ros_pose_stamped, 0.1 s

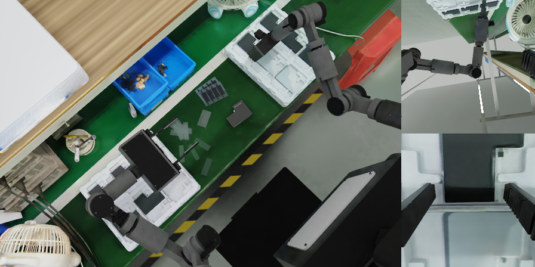R 559 -368 47, 28 -1 -96, 0 -100 1, 55. L 475 74 247, 0 -96 -27, 98 -5 17, 87. Camera 268 208 1187, 18 -17 -97, -70 -72 0
right_pose: {position: {x: 0.5590, y: -0.3684, z: 0.0470}, orientation: {x: 0.990, y: -0.001, z: 0.140, w: 0.003}}
right_gripper: {position: 0.0554}
left_pose: {position: {x: 0.4752, y: 0.0739, z: 0.2466}, orientation: {x: 0.612, y: 0.509, z: -0.388, w: 0.465}}
left_gripper: {position: 0.0865}

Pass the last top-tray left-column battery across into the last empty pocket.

right_pose: {position: {x: 0.5590, y: -0.3684, z: 0.0409}, orientation: {x: 0.990, y: -0.002, z: 0.139, w: 0.001}}
right_gripper: {position: 0.0542}
left_pose: {position: {x: 0.4753, y: 0.0729, z: 0.2465}, orientation: {x: 0.656, y: 0.525, z: -0.343, w: 0.420}}
left_gripper: {position: 0.0863}
